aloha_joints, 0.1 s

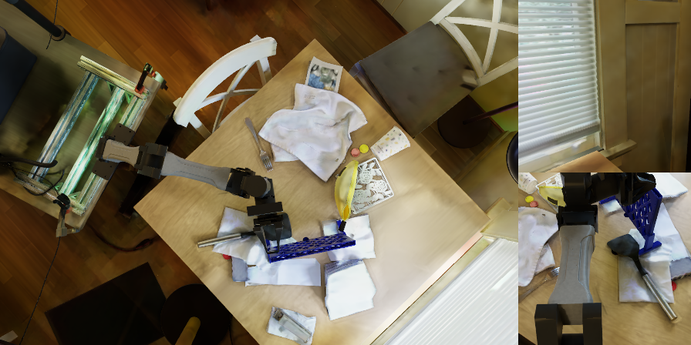R joints 14 140 126 26 67 -9, 634 -9 304, 59 -80 8, -80 -59 -5, 28. Camera 531 114 1462, -3 4 -100, 88 47 0
[0.239, 2.445, 2.205, 0.456, 1.171, -0.154, 0.38]

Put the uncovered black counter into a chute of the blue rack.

[0.221, 2.487, 2.279, 0.308, 1.102, -0.109, 0.29]
